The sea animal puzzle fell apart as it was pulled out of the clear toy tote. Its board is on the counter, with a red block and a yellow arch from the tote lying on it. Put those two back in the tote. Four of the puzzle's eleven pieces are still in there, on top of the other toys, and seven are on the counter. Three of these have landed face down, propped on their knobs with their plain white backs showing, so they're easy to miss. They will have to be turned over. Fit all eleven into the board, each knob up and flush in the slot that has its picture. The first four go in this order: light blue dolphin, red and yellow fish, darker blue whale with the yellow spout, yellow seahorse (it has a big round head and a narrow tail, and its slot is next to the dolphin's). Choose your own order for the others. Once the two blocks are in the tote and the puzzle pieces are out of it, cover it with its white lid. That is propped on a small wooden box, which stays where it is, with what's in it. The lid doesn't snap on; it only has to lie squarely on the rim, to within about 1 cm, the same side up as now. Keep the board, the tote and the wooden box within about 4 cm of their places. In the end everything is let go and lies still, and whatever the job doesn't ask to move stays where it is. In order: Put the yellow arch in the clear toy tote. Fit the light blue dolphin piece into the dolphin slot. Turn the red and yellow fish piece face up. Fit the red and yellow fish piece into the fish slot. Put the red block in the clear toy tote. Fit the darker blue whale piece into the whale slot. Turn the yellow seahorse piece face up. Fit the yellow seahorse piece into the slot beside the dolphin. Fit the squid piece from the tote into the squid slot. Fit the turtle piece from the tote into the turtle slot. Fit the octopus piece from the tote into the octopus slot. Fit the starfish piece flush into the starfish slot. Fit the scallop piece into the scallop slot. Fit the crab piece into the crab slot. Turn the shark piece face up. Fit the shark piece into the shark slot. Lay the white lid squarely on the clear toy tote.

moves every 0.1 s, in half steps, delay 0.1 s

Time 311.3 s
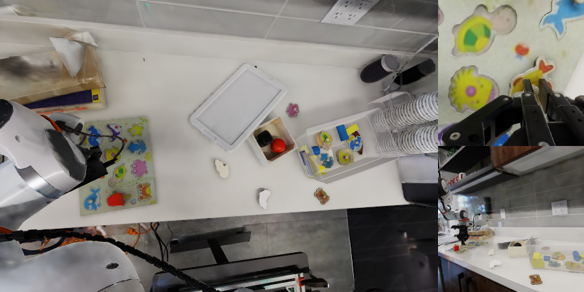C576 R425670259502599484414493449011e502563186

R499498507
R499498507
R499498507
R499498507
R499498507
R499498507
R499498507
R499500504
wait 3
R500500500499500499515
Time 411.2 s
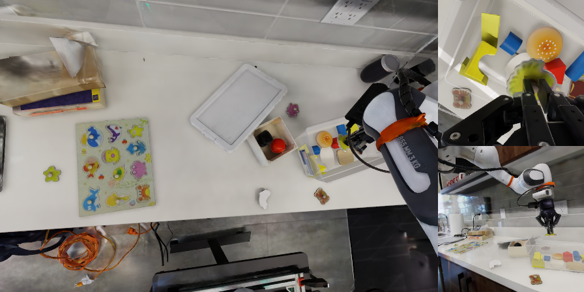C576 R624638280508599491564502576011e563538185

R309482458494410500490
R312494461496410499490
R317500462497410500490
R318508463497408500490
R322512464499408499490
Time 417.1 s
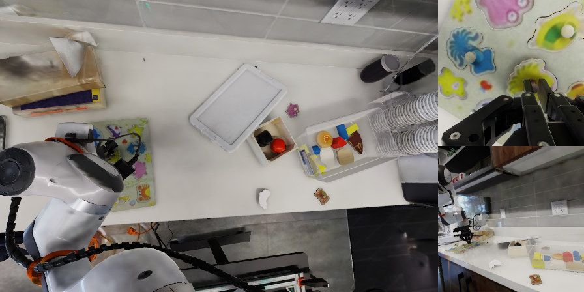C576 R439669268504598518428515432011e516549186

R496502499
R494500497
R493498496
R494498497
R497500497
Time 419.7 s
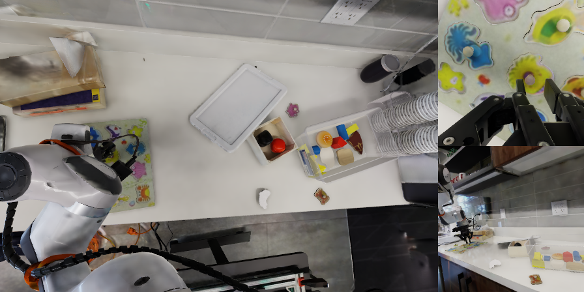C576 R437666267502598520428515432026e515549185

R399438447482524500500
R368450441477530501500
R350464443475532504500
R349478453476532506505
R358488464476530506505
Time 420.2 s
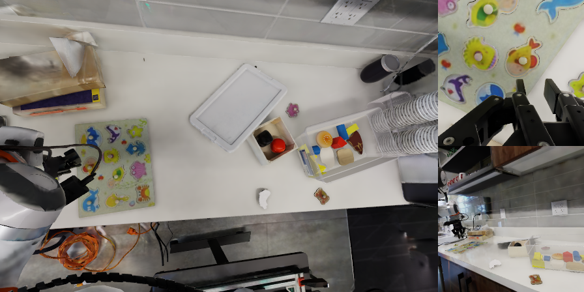C576 R418654257503599512418509443027e509551182

R380504475479526505500
R397516480482522505500
R429528490485516505500
R453534496487510502500
R474526499489506501500
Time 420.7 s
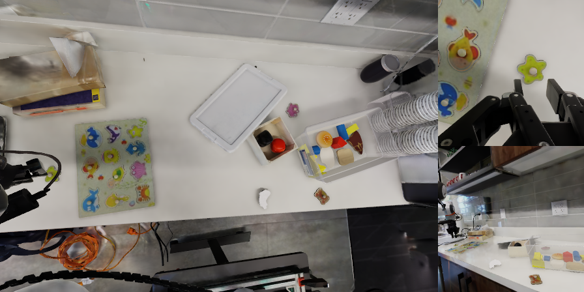C576 R400654252501600504411503454031e499564184

R486514501490504502500
R491504498492502500500
R494498495492502500500
R495496493492502500500
R497498492492502500500
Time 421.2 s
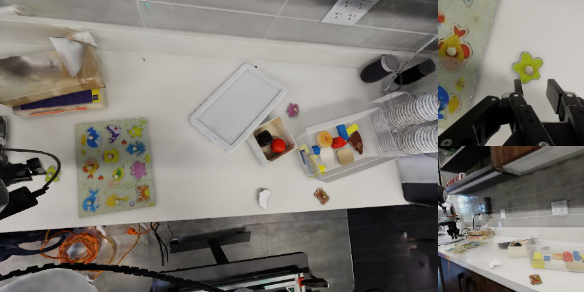C576 R398657253500600503410502456031e497568185

R497500495494500500500
R497502497
hold
hold
hold
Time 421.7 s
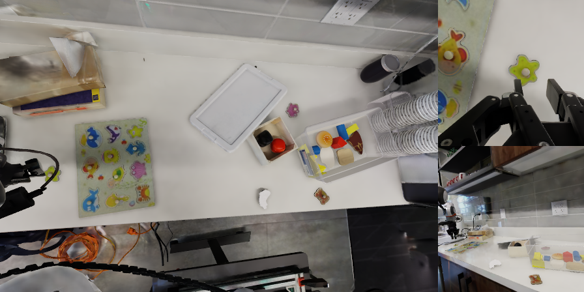C576 R397657252500600500410501457031e496570185

hold
hold
hold
hold
hold
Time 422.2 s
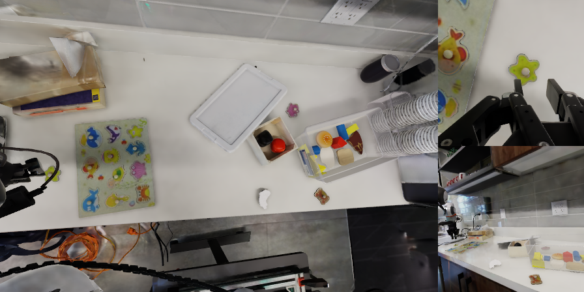C576 R397657252500600500410500456031e496570186

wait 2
R501514499
R503528500
R503556500
R503578503
R499578504
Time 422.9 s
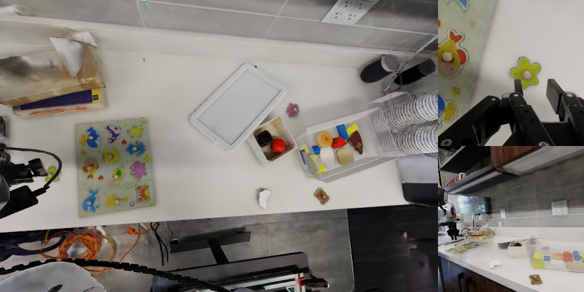C576 R397660251501600499410501456031e496571186

R497570506
R496552507
R496538507
R498522509
R498512509
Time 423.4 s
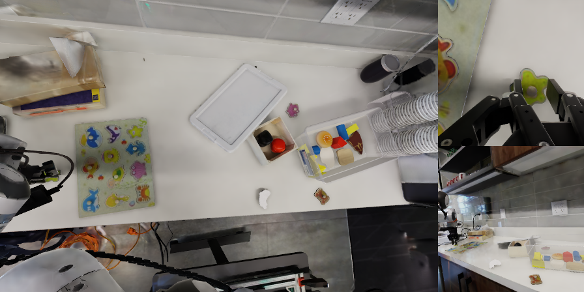C576 R398671251502600498410500456031e495576187

R498508509
R498506509
R500506506
R504504504
R504500501
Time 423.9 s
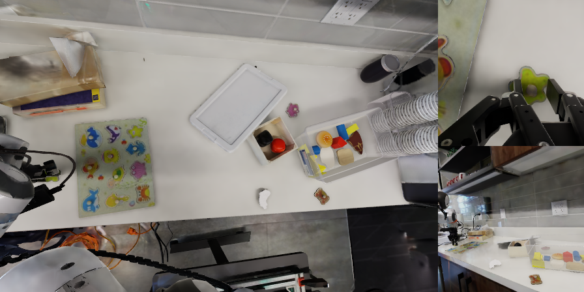C576 R397672252500600499410499456031e495576187

R503496500
R504494498501500499469
R504496498501500499469
R503496500501500499473
R501498499500500500483
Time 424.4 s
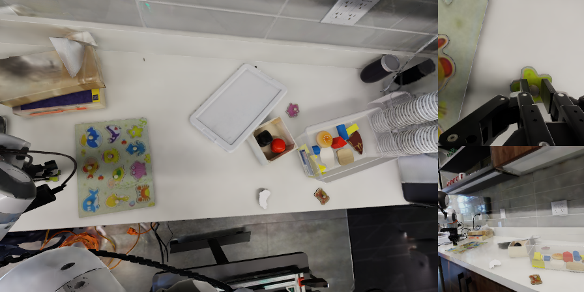C576 R397672252500600500410500456014e495575187

R500498500500500500489
R500500500500500500489
R500500500500500500489
hold
R500484500
R501468501
R521452513501486499490
R544442523501474496490
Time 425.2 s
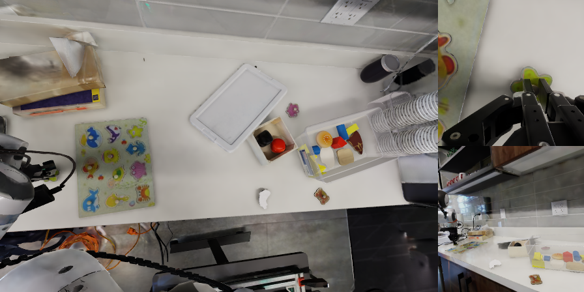C576 R397670253499600501411500455011e496574187

R586446542503450494490
R619452556503432494490
R650458567505416494490
R661462572505406497490
R665464570507400498490
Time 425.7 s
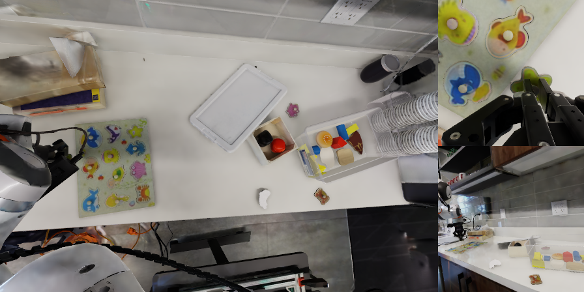C576 R416661267501600507437506423011e507562189

R664462566507396501490
R656468562509396502490
R649472561509398505490
R629490557509408505490
R609506552507416507490
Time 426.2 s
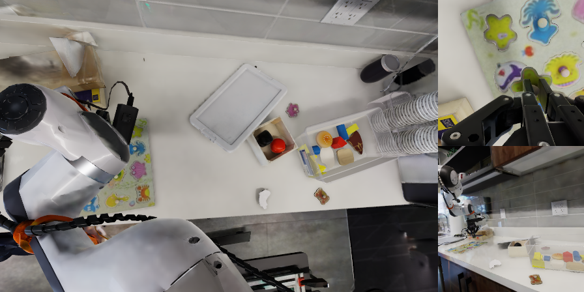C576 R444656281496599511489510401011e523551192

R572534540505436507490
R539554532502452507490
R505556518502472507490
R482552514500484506490
R474534511500492506490
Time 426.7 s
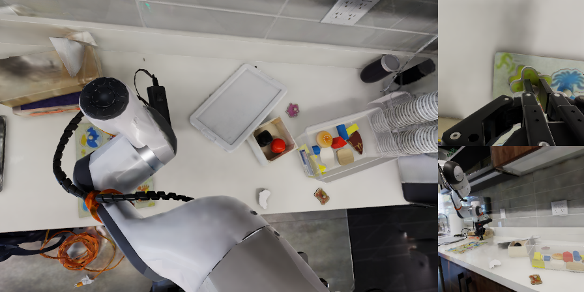C576 R460663288492599511523512404011e533549195

R475518513500496506490
R478504515500498506490
R480498517500498506490
R480498517500498506490
R480498517
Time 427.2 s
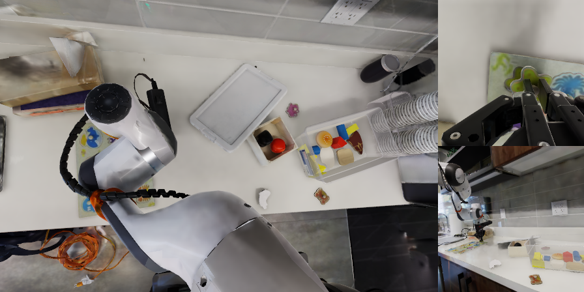C576 R459666287491599510526512404011e533551197

R483498517
R487500515
R492502512
R496504507
hold
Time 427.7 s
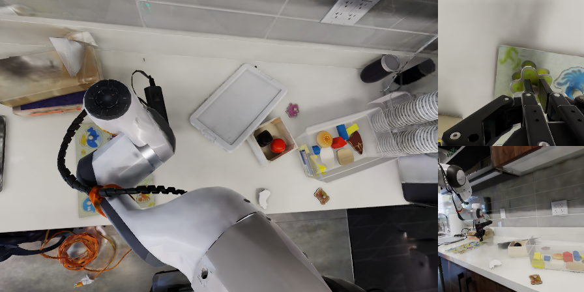C576 R457666289489599511526513404011e533553198

hold
R501498496
R501496496
R503496497
R504498496
R504498496
R504498496
R504498496
R504498496
R504506496
R504512496
R504520496
R503526497
R503524497
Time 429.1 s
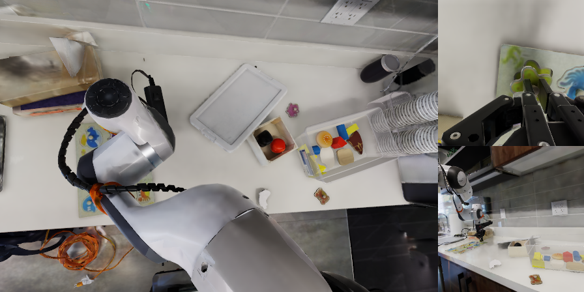C576 R456667289488599510526513404011e533554199

R503520500
R503514503
R503510503
R502508504
R502508504
R500508503
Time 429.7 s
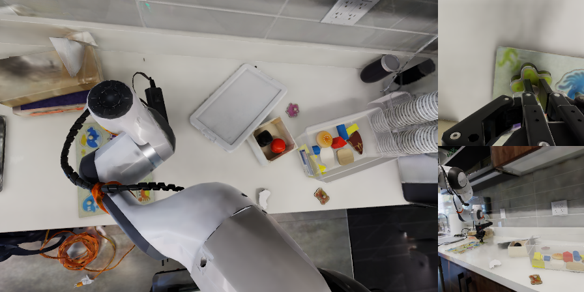C576 R457669289489599509526512404011e532554200

R499508501
R497504500
R499502499
R503500497
R505500494
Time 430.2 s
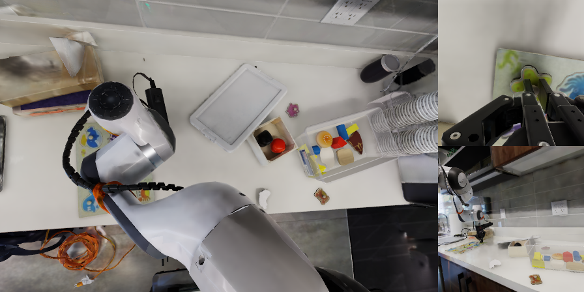C576 R457670289489599510526513404011e532555200

R505498494
R504496496
R504496496
R505494497
R505494497
R505494497
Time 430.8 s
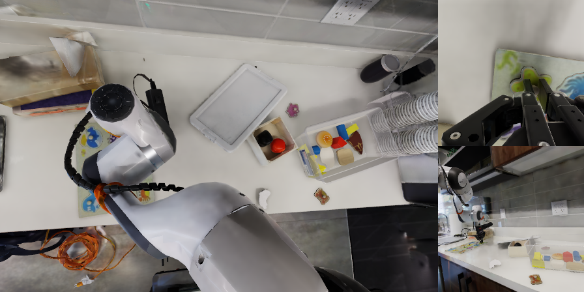C576 R457671289489599510526513404011e532555200

R505494497
R505494497
R503496497
hold
R501500499500502500515
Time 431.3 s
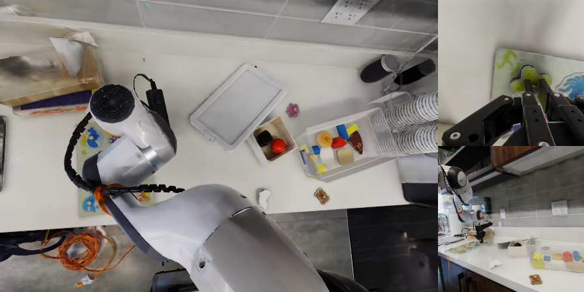C576 R458670289489599511526513404011e532554199

R500500500500502500516
R499500501500500500515
R499500501500500500506
hold
hold
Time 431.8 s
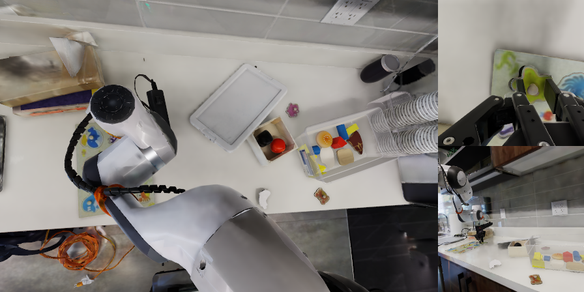C576 R458670288489599511525513404026e532553199

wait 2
R500484500
R501468499
R503444497496506496500
R504426493488514489500
R501426490481520483505
R493430493478524480505
R486450495479522484500
